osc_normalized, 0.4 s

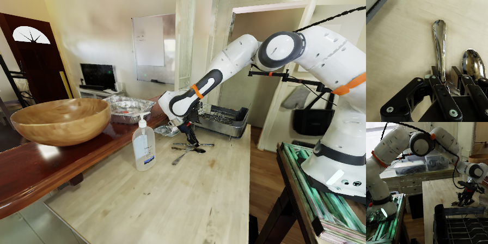R 563 -29 13, -53 -21 -82, -38 93 0, 26. Camera 395 611 464, 34 -84 -43, -92 -40 4

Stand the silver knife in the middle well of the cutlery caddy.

[-0.006, -0.006, 0.029, -0.003, 0.006, -0.003, 1.00]
